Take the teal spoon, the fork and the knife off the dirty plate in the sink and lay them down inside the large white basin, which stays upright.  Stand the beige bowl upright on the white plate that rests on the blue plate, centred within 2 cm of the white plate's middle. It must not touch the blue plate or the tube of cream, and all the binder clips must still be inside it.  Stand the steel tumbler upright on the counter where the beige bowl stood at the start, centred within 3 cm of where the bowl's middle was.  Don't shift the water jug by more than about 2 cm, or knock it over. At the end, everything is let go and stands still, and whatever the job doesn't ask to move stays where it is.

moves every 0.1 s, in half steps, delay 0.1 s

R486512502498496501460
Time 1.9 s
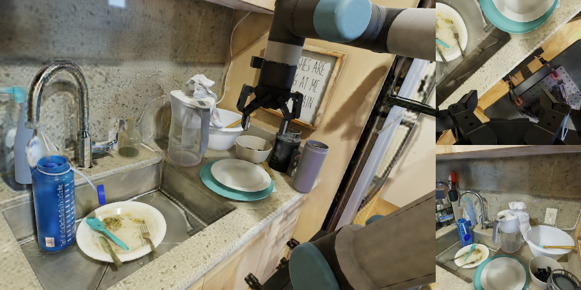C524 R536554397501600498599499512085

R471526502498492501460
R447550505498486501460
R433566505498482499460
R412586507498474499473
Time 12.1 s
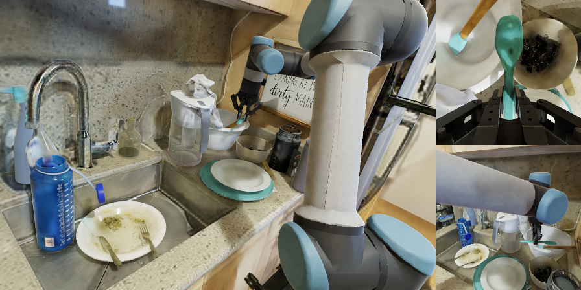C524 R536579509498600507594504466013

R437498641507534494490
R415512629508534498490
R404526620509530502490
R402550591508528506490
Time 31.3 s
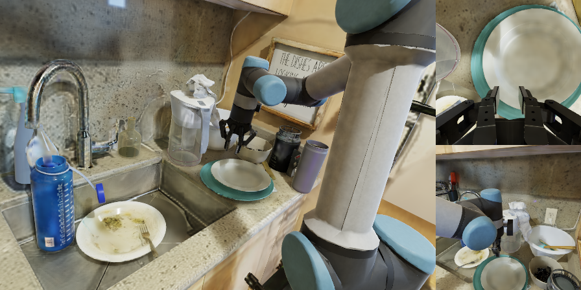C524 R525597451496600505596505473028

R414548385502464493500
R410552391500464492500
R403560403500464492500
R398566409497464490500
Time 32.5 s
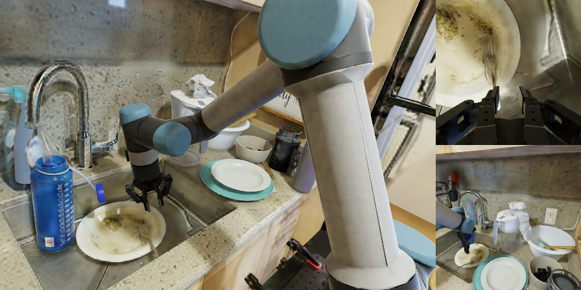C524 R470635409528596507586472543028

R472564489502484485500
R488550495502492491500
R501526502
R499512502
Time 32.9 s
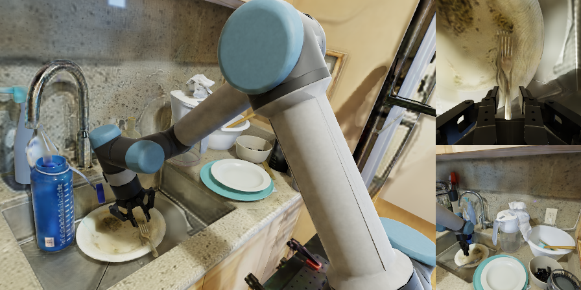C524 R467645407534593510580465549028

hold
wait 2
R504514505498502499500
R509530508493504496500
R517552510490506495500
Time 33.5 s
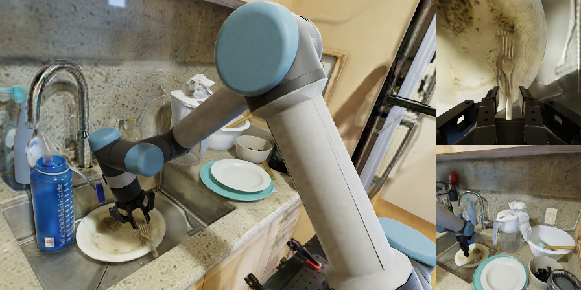C524 R467647408535593508580465549028

R521562508488506493500
R520556505493504496500
R518542503
R513528500
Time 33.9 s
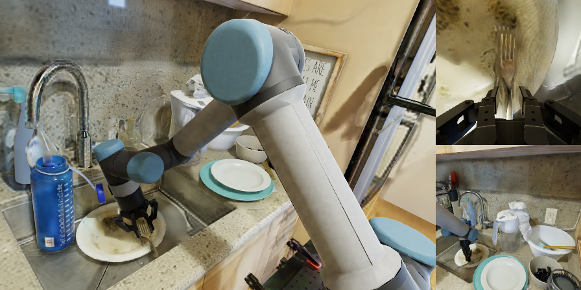C524 R470656409538592503581466548028

R511524501
R506514500
R504506501
hold
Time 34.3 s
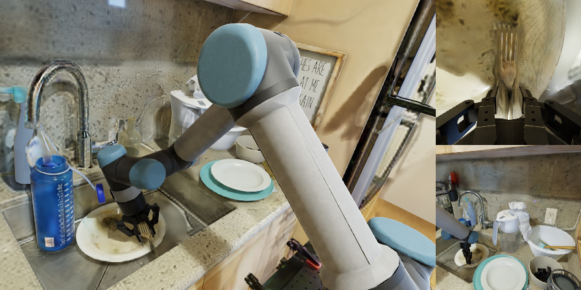C524 R471659409538593503581466548028

hold
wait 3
R500500500500500500472
R500500500500500500472
R500500500500500500473
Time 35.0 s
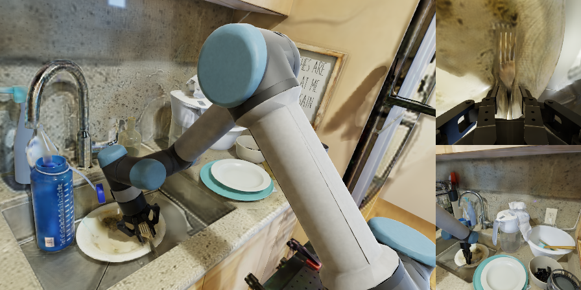C524 R472659409538592502581466548012

R500500500500500500487
R500500500500500500490
R500500500500500500490
R501486502500500500490
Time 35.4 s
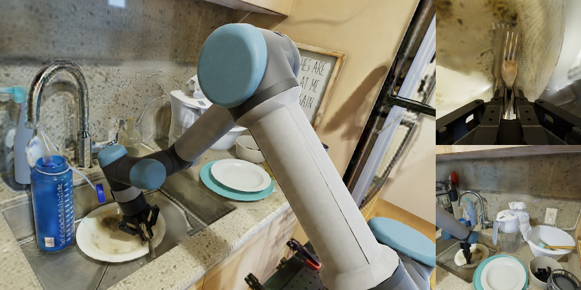C524 R472659409538592502581466548010

R499472502
R497450505
R496440507
R495442510
R492454509
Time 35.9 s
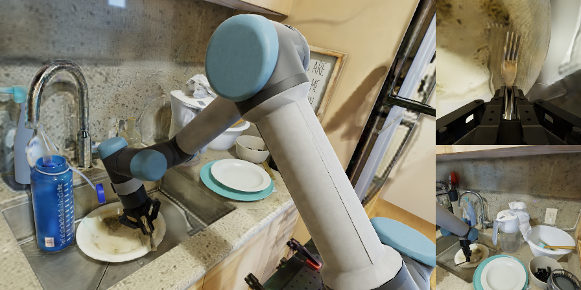C524 R472651410539592502580465548010

R492472507
R493482506
R493490506
R493490506
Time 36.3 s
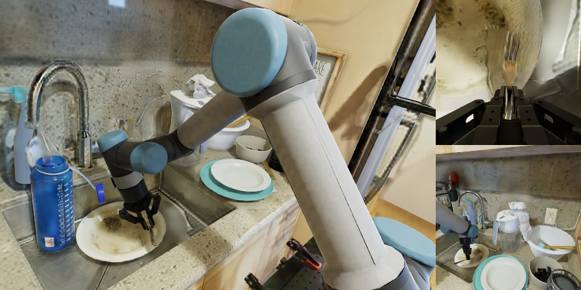C524 R472648410539592502580465548009

R493490504
R495492504
R497494503
R499496502
R498496501
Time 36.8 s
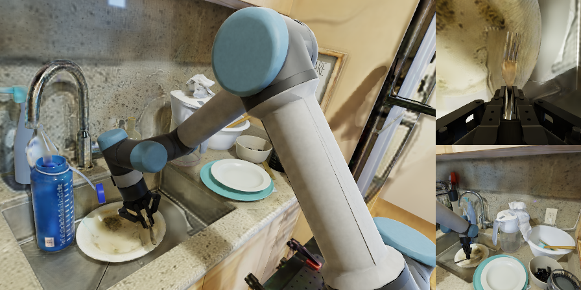C524 R471648410538592502581466548009

hold
hold
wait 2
R507482502501502502491
R516464506499504504491
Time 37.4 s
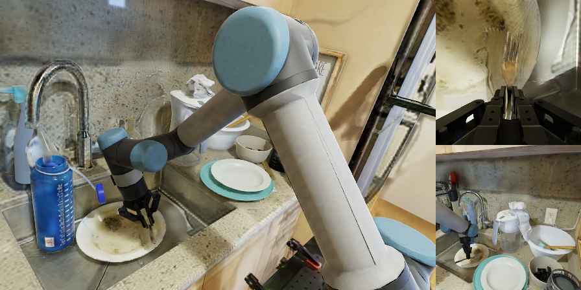C524 R471647411538593502581466548009

R537434512499512511491
R552420514499518517491
R573400522501528525491
R585392527503534530491
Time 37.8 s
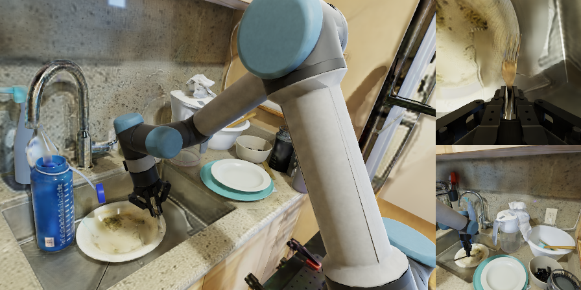C524 R479633413529596499588474540009

R596388537506536529491
R599392540510536526491
R604402549514532519491
R607408554515530514491
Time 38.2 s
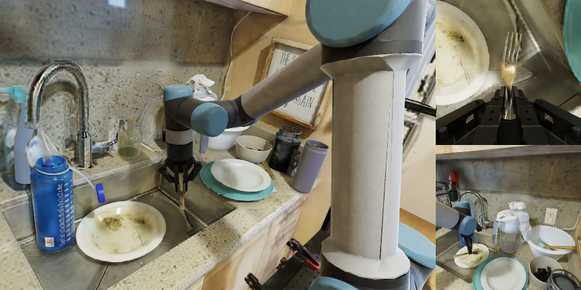C524 R497613421512599501598488518009

R607416567512524507491
R605422575507520504491
R604432591504512501491
R599440598502508499491
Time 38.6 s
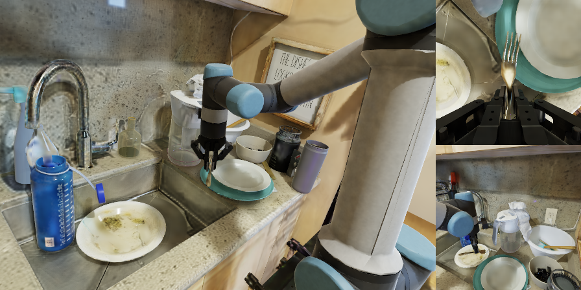C524 R515598434509599506599491504009

R591448613497502497491
R585454619493500496491
R575462628490498495491
R570468632490498495491
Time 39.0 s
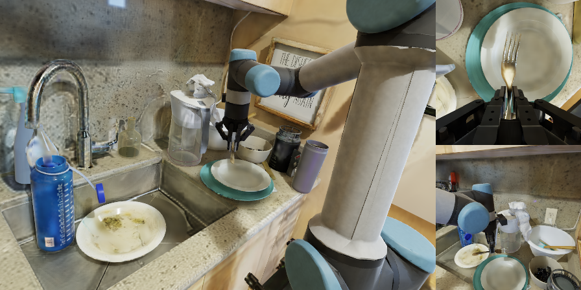C524 R531588455511599503599489504009

R559474637491500496491
R552478641491500496491
R536480646493506498491
R527482648496508499491
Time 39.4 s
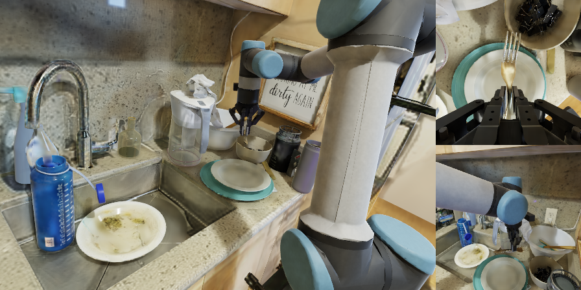C524 R540582481513599499599487505009

R508484650501518502491
R496486651503524503491
R475490651510534505491
R464492648514540506491
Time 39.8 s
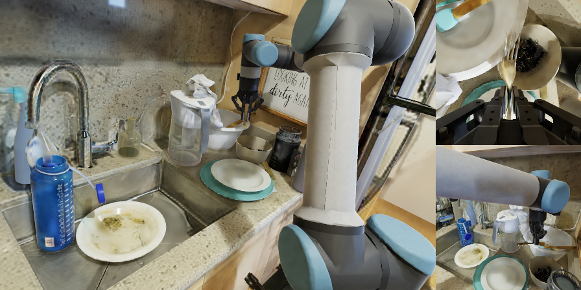C524 R540578508511599500599489491009

R448502642523554506491
R438510637526564503491
R437522612529568498491
R443530590527564494491
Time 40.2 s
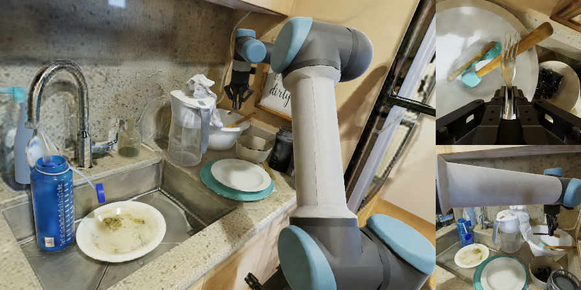C524 R530577533511599512589495454009

R453544560522560489491
R460550547518556489491
R458580535508554491491
R453604532503550497491
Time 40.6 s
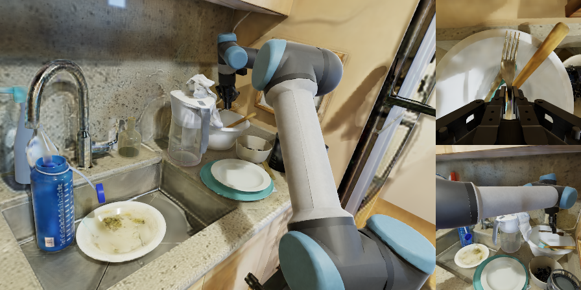C524 R523583542523595519566498425009

R459622524493530506491
R467618516487508514491
R481596508487494514491
R487576504490496509491
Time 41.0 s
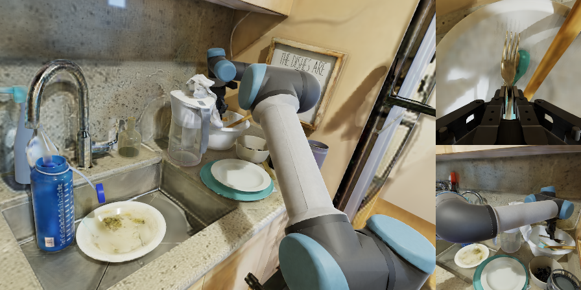C524 R516602546519598511557498418009

R495556504495498504491
R496552501
R500536500
R501528498
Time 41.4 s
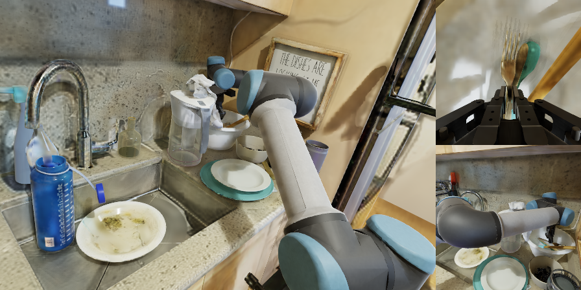C524 R515608546517598510558498419009

R501520498
R501518498
R501518498
R501516498
R502512499
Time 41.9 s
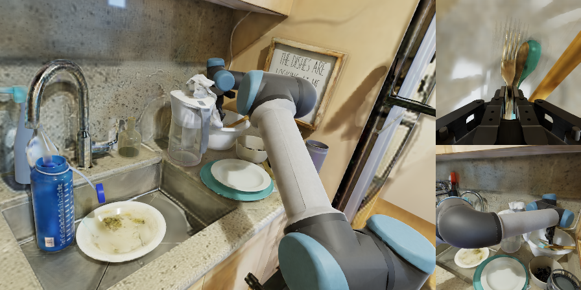C524 R515609546517598510558498419009

R500508500
R500506500
hold
hold
